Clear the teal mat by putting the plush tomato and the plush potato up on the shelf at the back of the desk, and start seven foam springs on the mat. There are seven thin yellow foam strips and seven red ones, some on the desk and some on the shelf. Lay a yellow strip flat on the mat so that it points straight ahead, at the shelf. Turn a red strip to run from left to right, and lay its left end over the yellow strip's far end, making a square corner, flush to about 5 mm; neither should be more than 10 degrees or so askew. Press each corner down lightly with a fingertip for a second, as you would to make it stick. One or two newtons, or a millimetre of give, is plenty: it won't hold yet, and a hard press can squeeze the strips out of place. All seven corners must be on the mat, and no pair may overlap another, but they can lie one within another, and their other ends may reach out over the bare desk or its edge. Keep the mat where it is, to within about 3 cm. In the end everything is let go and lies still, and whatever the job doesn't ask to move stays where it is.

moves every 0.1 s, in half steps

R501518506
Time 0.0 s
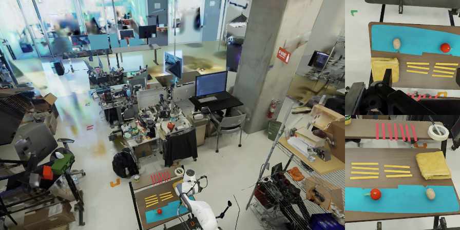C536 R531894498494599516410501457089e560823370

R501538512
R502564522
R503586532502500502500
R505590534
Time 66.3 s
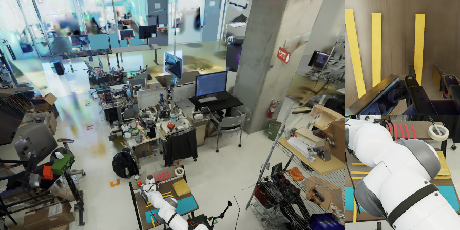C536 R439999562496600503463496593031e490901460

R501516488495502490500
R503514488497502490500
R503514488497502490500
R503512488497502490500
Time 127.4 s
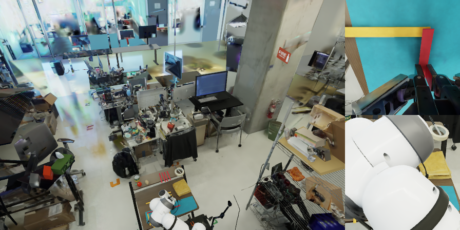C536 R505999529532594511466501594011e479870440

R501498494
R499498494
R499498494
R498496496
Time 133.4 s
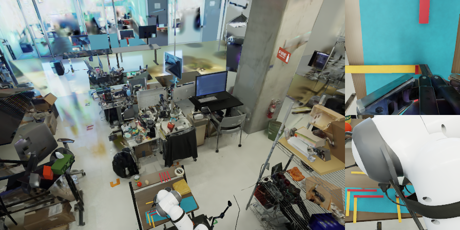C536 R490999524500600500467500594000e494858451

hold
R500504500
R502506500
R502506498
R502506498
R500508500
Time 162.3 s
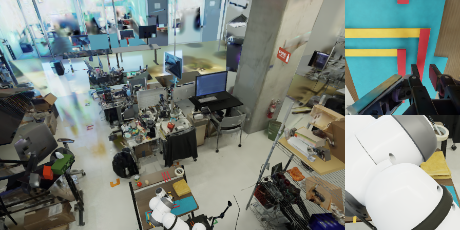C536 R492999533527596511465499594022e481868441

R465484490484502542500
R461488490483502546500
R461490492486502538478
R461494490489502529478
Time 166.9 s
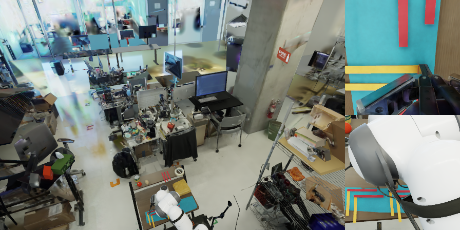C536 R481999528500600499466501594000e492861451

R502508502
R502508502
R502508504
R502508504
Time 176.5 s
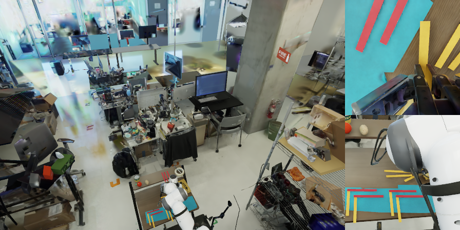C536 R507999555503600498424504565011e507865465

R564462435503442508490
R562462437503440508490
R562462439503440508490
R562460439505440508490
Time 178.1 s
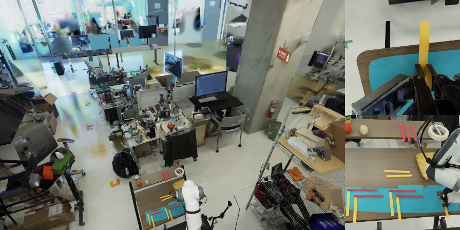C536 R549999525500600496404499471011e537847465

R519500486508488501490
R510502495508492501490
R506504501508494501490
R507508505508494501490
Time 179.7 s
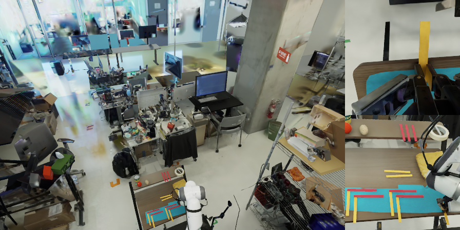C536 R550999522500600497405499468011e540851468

R506490516506498499490
R503492510
R500492504
R500494502
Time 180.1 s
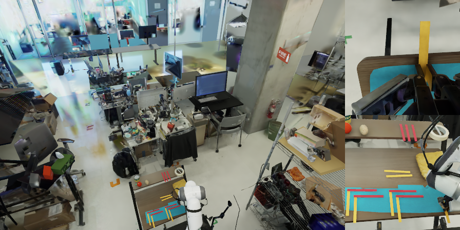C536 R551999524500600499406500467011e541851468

R498494500
R498496498
R498496498
R498496498
R498496498
R498496496
R498498496
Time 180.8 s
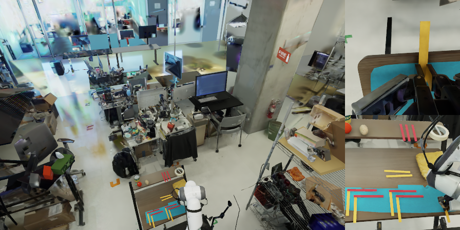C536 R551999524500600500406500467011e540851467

R500498496
R499498494
R501498494
R501498494
R501498494
R502498496
hold
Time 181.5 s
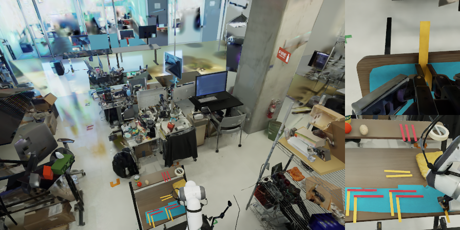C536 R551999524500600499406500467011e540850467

hold
R502500498500500500514
R502500500500500500511
R502496500500500500511
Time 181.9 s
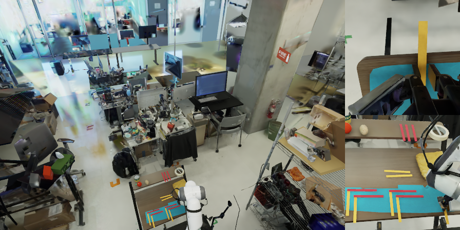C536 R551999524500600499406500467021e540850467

R500490500
R496472504
R493456507
R469434527502500502500
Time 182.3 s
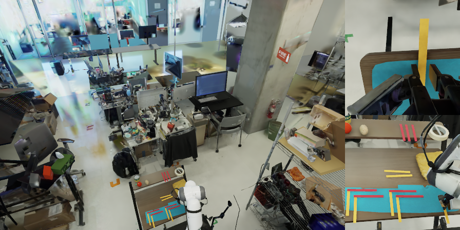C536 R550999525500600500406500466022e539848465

R446420546
R431424557504502504500
R426436564506502503500
R431450567506500503500
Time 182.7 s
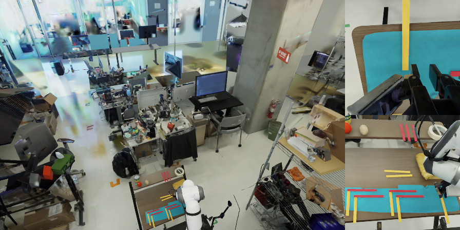C536 R540997532498600504406499466022e536842460

R455472551
R459480552504502500500
R456480559504502500500
R447476568506502501500
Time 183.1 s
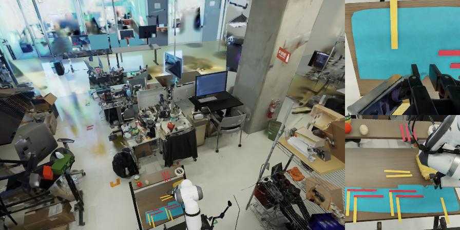C536 R533992539496600507406499465022e533841459

R456482559
R454480561504502500500
R452480563504502500500
R445476572506502499500
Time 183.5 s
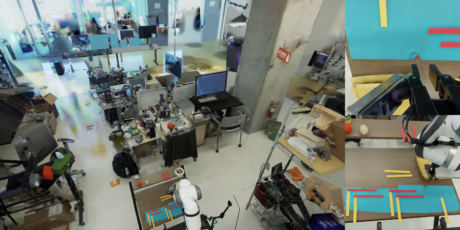C536 R525987546494599511406498465022e530841458

R458486559
R456486561504500500500
R456488565504500498500
R449486576506500497500
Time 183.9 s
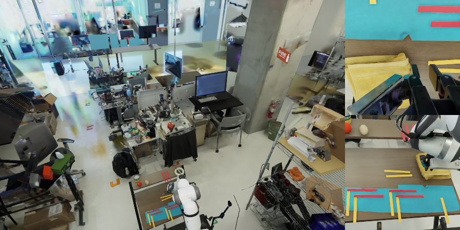C536 R517982553492599514406498465022e528841458

R460494564
R457496567504502498500
R455496569504502498500
R448492578506502497500
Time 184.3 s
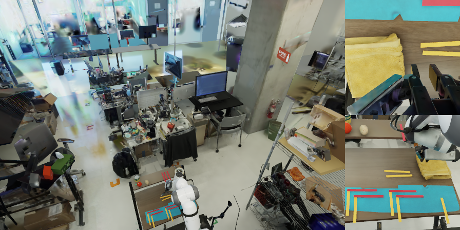C536 R509977560491598517407498465022e526843458

R459498567
R457498569506500497500
R453498573
R448496580506500497500
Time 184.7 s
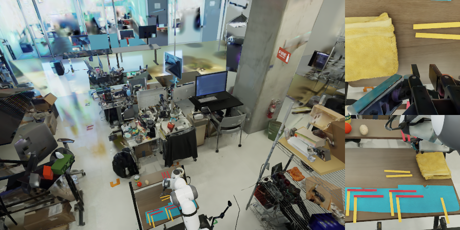C536 R502973567490597520407498464022e524844459

R459502569
R457504573506502497500
R456506577506502497500
R448504586508502497500
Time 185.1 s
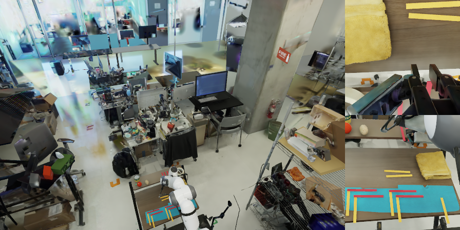C536 R493969576488596524407497463022e521848461

R459510573506502495500
R458516577506502495500
R456520583506502495500
R449520594506502497500
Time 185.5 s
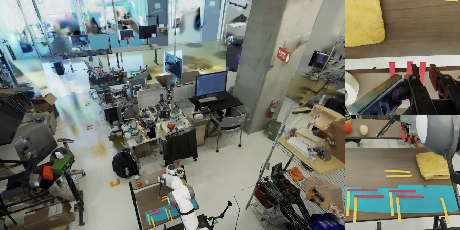C536 R486966584487595527407497463022e518853464

R462522580506502497500
R460532584506502497500
R461540586506502495500
R457544591506502495500
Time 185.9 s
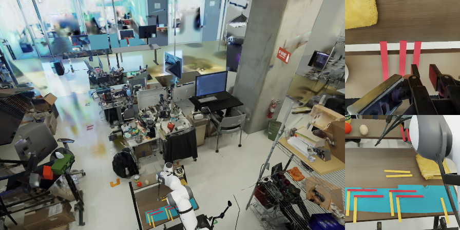C536 R480966592485595529407497463022e516860467

R469542574506502495500
R480556564504502496500
R489564553502504496500
R497562545502504496500
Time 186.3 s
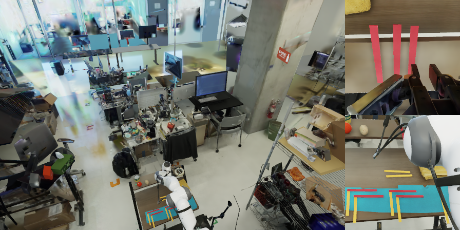C536 R474970599485594531407498462022e514871471

R502558536502504496500
R507554529
R510550523
R514546519
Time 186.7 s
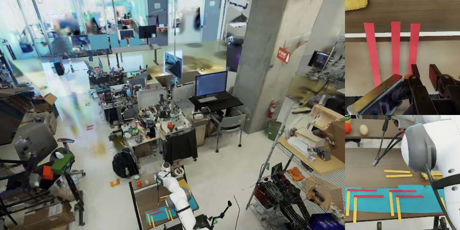C536 R473974602485594531407498462022e514877473

R514544517
R514542515
R513540513
R513540513
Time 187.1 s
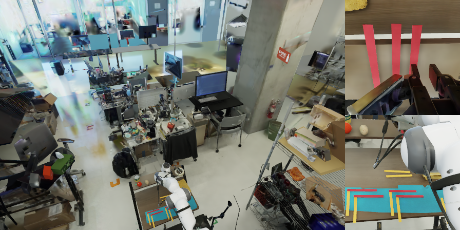C536 R473976602485594531408498462022e514878473

R513538513
R513536513
R514536515
R514534515
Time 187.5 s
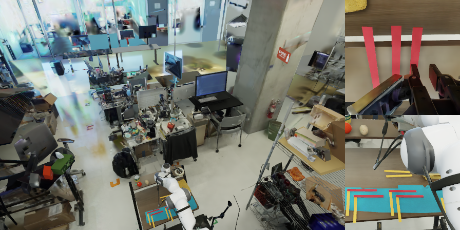C536 R473977602486594531408498462022e514879474

R514536515
R513536513
R513534513
R513532513
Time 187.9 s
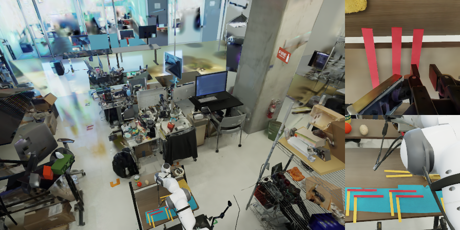C536 R473978602486594531408498462022e514880474

R511528513
R511528513
R511528513
R511526513
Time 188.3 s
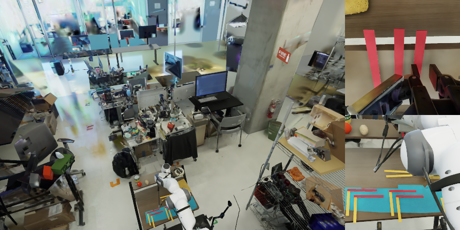C536 R474980602487594531407500463022e514882474

R505520510
R501508508
R500500500
R500500500
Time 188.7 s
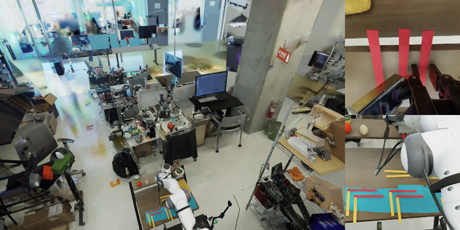C536 R475981604488594532407500464022e514884475

hold
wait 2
R500500496
R500500496500500500478
R500500496500500500478
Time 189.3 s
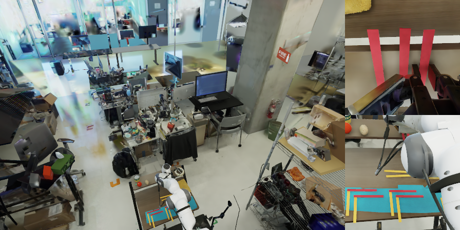C536 R475981604488594532407500464015e514884475

R500500496500500500480
R500500496500500500489
R503480494500500500489
R505460489500500500489
R525448471
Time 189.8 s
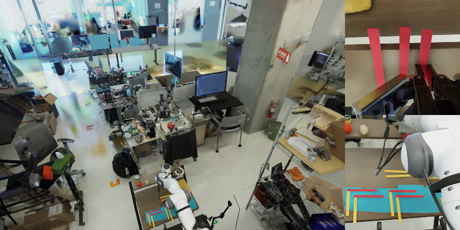C536 R475980604488594532407500464011e514883475

R545438453498502500490
R554440440
R567450425498516498490
R573460412498528498490
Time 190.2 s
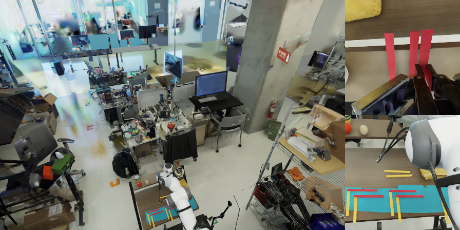C536 R480975601488594533406500467011e516874473

R562472419498528498490
R563480413498536500490
R567482411500542502490
R559482424500536502490
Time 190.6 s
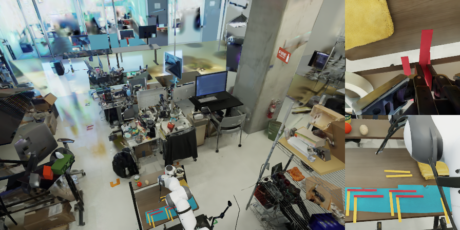C536 R490974592496594534401501484011e514863467

R564484419500540502490
R568484419500544502490
R559482430500538502490
R563486427500540504490
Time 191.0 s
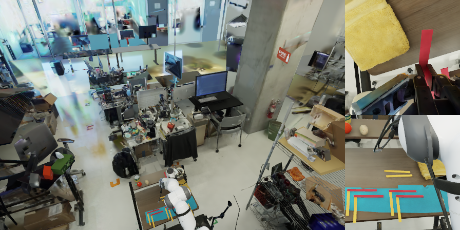C536 R498975584503594533400502503011e511857462

R567488427502544504490
R558488438502536504490
R562492435502538504490
R566496433502542504490
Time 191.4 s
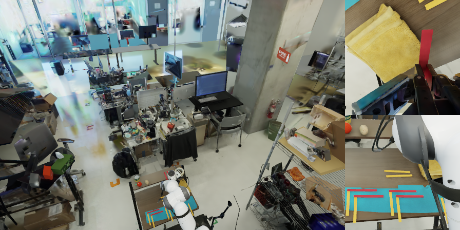C536 R506976578508594532402502519011e509854459

R555494444502536504490
R561498444502540504490
R565504443504544504490
R553500452504536504490
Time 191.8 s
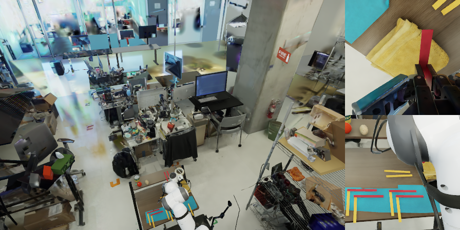C536 R516979570515594529408502540011e507852457

R559506452504538504490
R564512453504542504490
R554508462504536504490
R561516464504540502490
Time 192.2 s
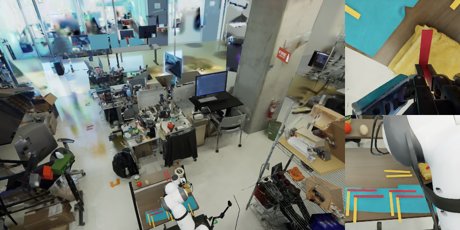C536 R525982564520595526417502556011e505852455

R565522465506544501490
R553520472506536499490
R559524470504538500490
R565528469504542500490
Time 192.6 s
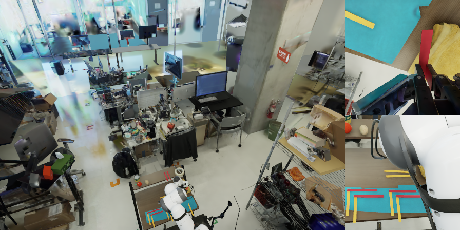C536 R533987559524595522429502571011e503855456

R554520474504536500490
R559524472504540500490
R563528469504544500490
R551520473502536500490
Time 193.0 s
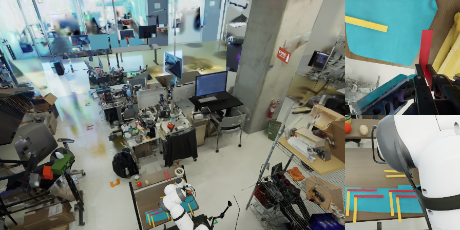C536 R542992555529594518444501583011e502858458

R555528470502538500490e495520511
R557532468502542502490
R548528473500538502490
R546532477500528502490
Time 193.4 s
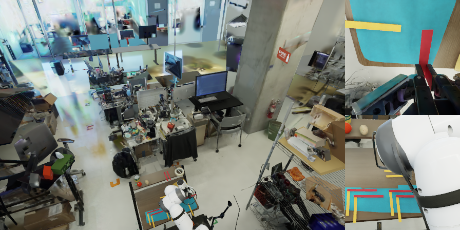C536 R550998551533594513460501591011e502862460

R538532482500518504490
R531532487500512504490
R523530492502508504490
R518524498504506504490
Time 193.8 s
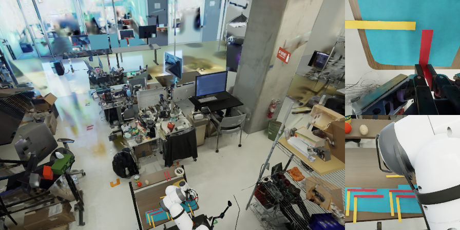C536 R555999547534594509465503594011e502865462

R511514505504504504490
R505512510506502503490
R501510512506502503490
R499512514507502505490
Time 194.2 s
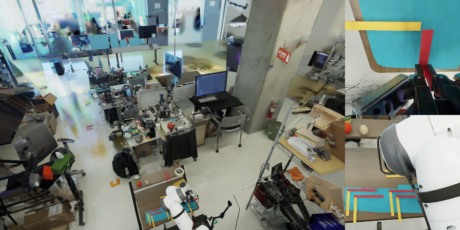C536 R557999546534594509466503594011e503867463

R499514514504502504490
R501516514504500504490
R502514516504500504490
R500508516506500503490
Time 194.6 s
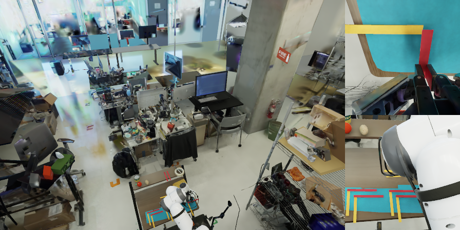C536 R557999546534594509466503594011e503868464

R500502516506500503490
R500498516506500503490
R497496514504500504490
R497494514504500504490
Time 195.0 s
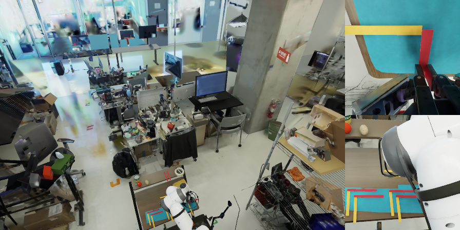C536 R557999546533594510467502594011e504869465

R499496512
R499496508
hold
hold
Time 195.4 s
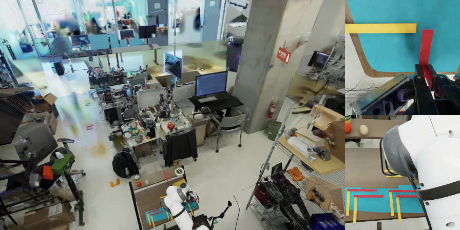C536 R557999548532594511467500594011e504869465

hold
hold
hold
R501502490
R504504483
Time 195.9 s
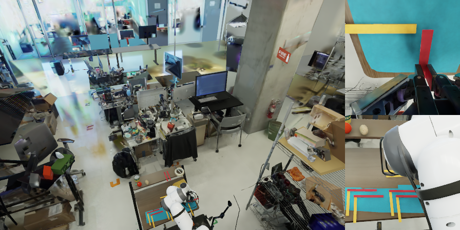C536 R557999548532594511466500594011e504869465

R506506479500502500490
R509508475
R509510475
R509512475
